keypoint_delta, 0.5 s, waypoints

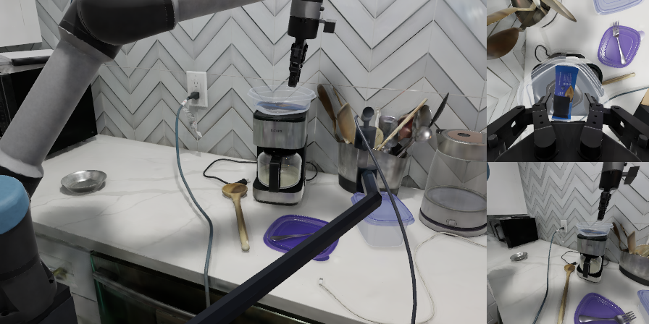R 135 200 1089, -12 99 5, -23 2 -97, 49. Camera 544, 0 37 93, 100 0 0

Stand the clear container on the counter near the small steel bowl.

R488492448482497498554506521
